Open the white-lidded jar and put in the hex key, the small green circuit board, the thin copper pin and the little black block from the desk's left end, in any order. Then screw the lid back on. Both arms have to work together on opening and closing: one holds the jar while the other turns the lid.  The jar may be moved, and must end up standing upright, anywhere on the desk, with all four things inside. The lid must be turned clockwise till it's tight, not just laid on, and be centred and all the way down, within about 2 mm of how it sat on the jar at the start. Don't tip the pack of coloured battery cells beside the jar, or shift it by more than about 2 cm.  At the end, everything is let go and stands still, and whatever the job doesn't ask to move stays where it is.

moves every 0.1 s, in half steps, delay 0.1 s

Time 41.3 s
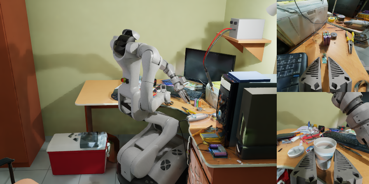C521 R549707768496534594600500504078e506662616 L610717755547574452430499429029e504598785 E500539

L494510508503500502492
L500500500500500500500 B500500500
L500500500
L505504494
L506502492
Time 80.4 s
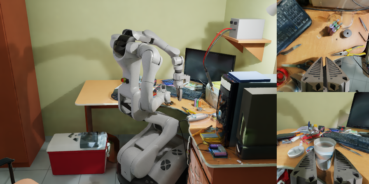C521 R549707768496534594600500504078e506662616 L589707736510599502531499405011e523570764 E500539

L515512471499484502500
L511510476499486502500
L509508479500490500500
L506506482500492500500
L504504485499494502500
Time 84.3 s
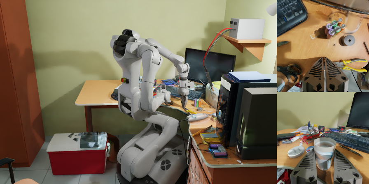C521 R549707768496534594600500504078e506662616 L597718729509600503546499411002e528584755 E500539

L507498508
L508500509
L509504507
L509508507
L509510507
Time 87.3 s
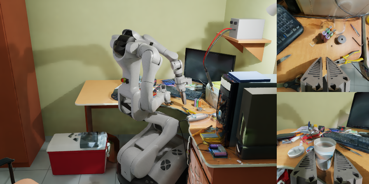C521 R549707768496534594600500504078e506662616 L598713735527596493513489401016e519578771 E500539

L487494507494532485500
L488494508494532485500
L487496510495532483500
L487496510495532483500
L491494508494530482500
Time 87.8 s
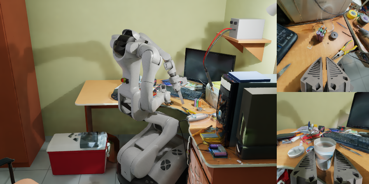C521 R549707768496534594600500504078e506662616 L595712736537590479480486403016e509577781 E500539

L493492509494530482500
L493492509495530483500
L493492509495530483500
L494492508494532482500e464516525
L494492508494532482500e466522524
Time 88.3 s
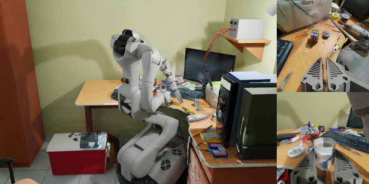C521 R549707768496534594600500504078e506662616 L593711737543583463450488414016e501578788 E500539

L491498511492530484500
L492500514495530483500
L493498515495530483500
L494496511495530483500
L493500512495528483500
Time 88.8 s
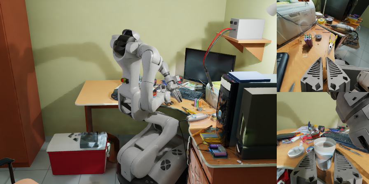C521 R549707768496534594600500504078e506662616 L591710739542574447426494433016e496583791 E500539

L493500509495526483500
L494502511496518489500
L497502508498512493500
L499502504500506497500
hold
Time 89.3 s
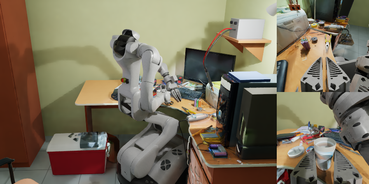C521 R549707768496534594600500504078e506662616 L589710740539569439416499445016e497588791 E500539

hold
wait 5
L512506484500500500496
L523514467
L525520461
L524520463
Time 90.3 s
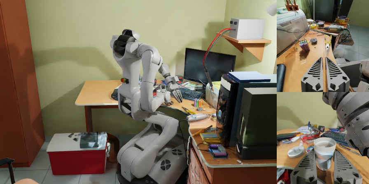C521 R549707768496534594600500504078e506662616 L593711735539569439416500446012e499590789 E500539

L516514477
L512512482
L514514483
L514514483
L507510491
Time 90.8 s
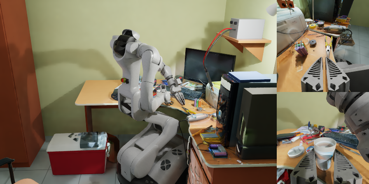C521 R549707768496534594600500504077e506662616 L597714729539569439416500446012e504593786 E500539

L504512498
L504514501
L503512500
L500510500e495512503
L500510503e493512505
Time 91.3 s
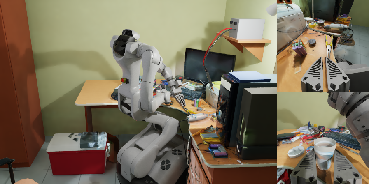C521 R549707768496534594600500504077e506662616 L598715728539568438416500446012e505595785 E500539

L491516511
L493512512
L494506511
L494506511
L497506508
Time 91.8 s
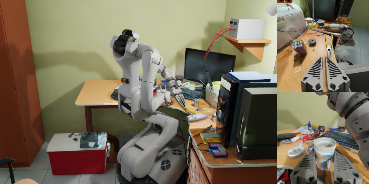C521 R549707768496534594600500504077e506662616 L597717730539568438416499445012e504596785 E500539

L496506505
L496506505
L496506505
L496506505
L496506505
L496506505
L496506505
L496506505502498501495
L496506505502498501495
L497506508502498501495
L500506510
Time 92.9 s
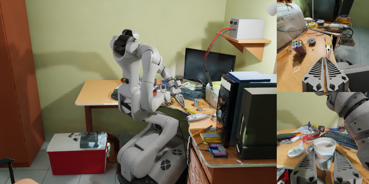C521 R549707768496534594600500504077e506662616 L596717729539568438416499446000e503596786 E500539

L500506510
L500506510
L500506510
L500506510
L498506512
L498506512
L498504512
L498502512
L497492513
L497480510
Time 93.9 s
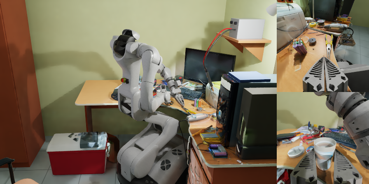C521 R549707768496534594600500504077e506662616 L596717731540569439417499445000e503595786 E500539

L499470514
L498466522
L498464529
L499462530
L499470524
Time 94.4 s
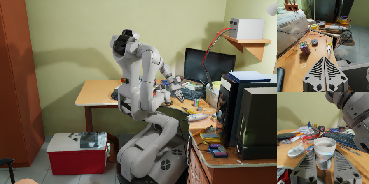C521 R549707768496534594600500504077e506662616 L595708736539569439416500445000e500590789 E500539

L499478517
L498490509
L499496502
hold
hold
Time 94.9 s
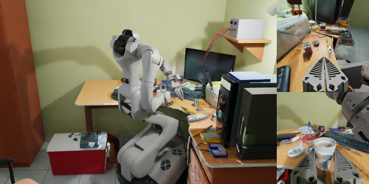C521 R549707768496534594600500504077e506662616 L595706738540569439416500445000e498587790 E500539

hold
hold
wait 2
L478486515
L455472528
L450466534
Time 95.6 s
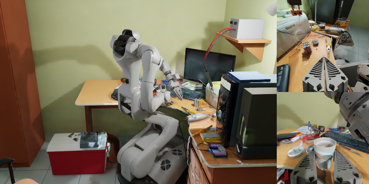C521 R549707768496534594600500504077e506662616 L590703740539569439417499445000e494585792 E500539

L450464534
L447464535
L450464534
L451464533e431482519
L448462533e425486517
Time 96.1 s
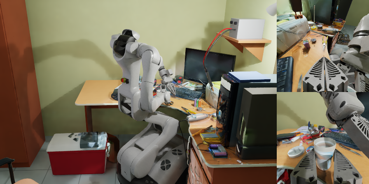C521 R549707768496534594600500504077e506662616 L577695747539569439416499445000e479578797 E500539

L447468535
L446474536
L442480538
L447480535
L448484533
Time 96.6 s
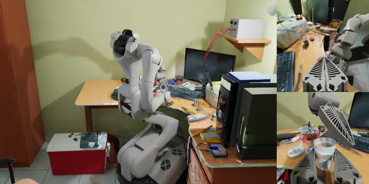C521 R549707768496534594600500504077e506662616 L562690756539569439417498444000e463575799 E500539

L444490535
L459492526
L472494519503500500500
L475500516506502502500
L484504510512500507500
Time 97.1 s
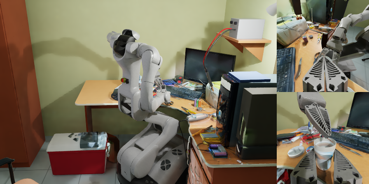C521 R549707768496534594600500504077e506662616 L551689762539570440417499445000e453574799 E500539

L496506505515500510500
L504504501517500511500
L502508501518502512500
L503510500520502511500
L503512500518502509500
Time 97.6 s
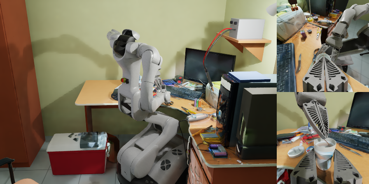C521 R549707768496534594600500504077e506662616 L551691762531582452417498444000e455569798 E500539

L500514500517502511500
L502514501518500512500
L504514498518500512500
L504514498517502511500
L502516497517502511500
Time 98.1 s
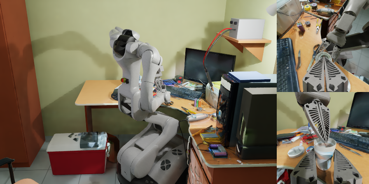C521 R549707768496534594600500504077e506662616 L551695762522591465418498443000e464564797 E500539

L502516497517502511500
L502518497518502512500
L502522497518502512500
L499524494513502510500
L499522494508502506500
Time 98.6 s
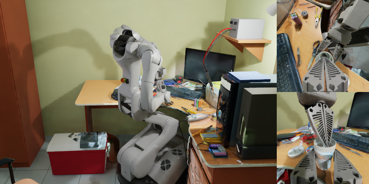C521 R549707768496534594600500504077e506662616 L551699761513597478417499444000e476561795 E500539

L500518500505500504500
L502514501503500502500
L503514502
L504516501
L504516501
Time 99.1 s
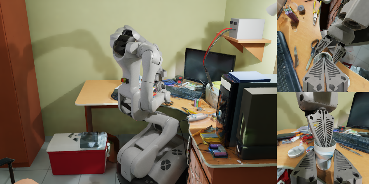C521 R549707768496534594600500504077e506662616 L551703761511598481417498444000e481562794 E500539

L503510500
L504504501
L504500501
L504500501
L504502501
L504502501
L504500501
hold
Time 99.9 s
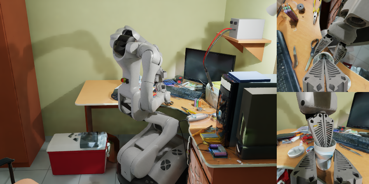C521 R549707768496534594600500504077e506662616 L551704761511597481418498443000e482563794 E500539

hold
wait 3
L500500500502500501510
L500500500502500501510
L500502500500500500507
hold
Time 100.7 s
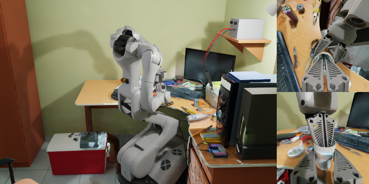C521 R549707768496534594600500504077e506662616 L551704761511598481417498444007e482562794 E500539

hold
hold
L506456499
L510412497
L533402488497496498500
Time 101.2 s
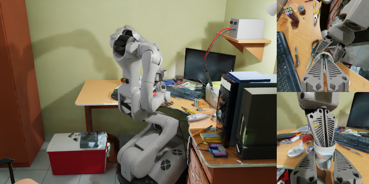C521 R549707768496534594600500504077e506662616 L552696761511598481417498444007e481560794 E500539

L551412481495494493500
L555438479494494495500e505488494
L554458477494494495500e515500497
L548472472492494497500
L528484481
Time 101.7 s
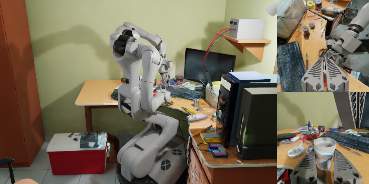C521 R549707768496534594600500504077e506662616 L567680755518595477420501440007e482554791 E500539

L530490478496496499500
L544488464492494497500
L554486458492496497500
L549492455492496497500
L550496450494494495500e535524495
